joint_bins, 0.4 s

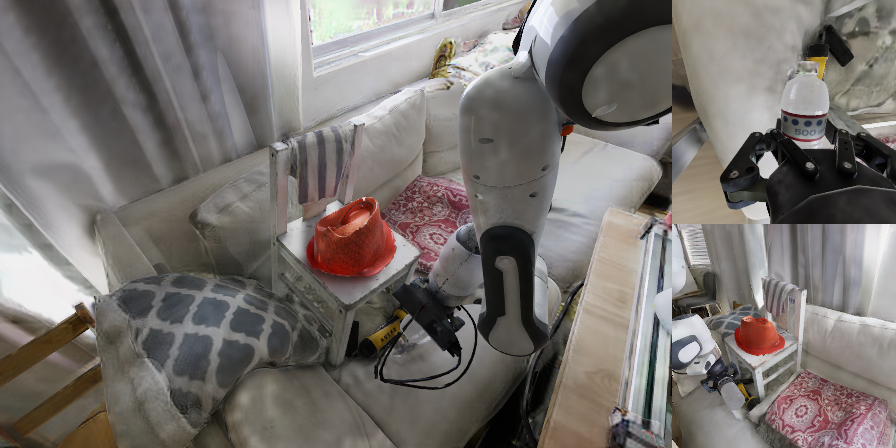R joints 25 64 -5 -135 7 206 121, 395 95 170, 17 -6 -98, 95 -25 18, 66. Camera 272 534 900, 48 -54 -69, -78 -62 -6

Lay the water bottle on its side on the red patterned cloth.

98 120 121 117 101 131 109 75
